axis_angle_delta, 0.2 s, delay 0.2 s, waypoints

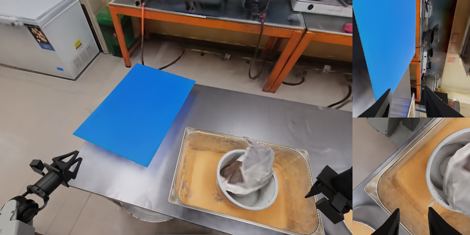R 249 -322 301, -14 20 -97, 83 56 0, 32. L 415 435 214, 89 -38 -26, 24 -11 96, 38. Base. Head 0 55. Camera 161 59 832, 57 0 -82, 0 -100 -1

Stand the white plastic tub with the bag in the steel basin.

done
